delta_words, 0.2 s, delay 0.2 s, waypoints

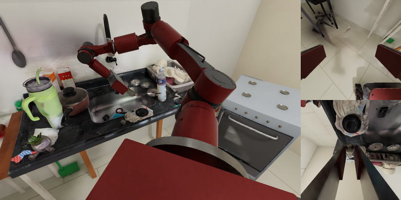R -100 443 652, 62 76 18, -40 11 91, 14. L -557 736 -292, -70 65 28, 36 -2 93, 92. Base. Head -69 37. Camera 606, 1 60 80, 100 -1 0

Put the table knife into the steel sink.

R left 74 down 98 away 73 tipaway 3 ccw 13 tipleft 2 close 14 L left 1 away 1 tipaway 0 B500500498 E501499
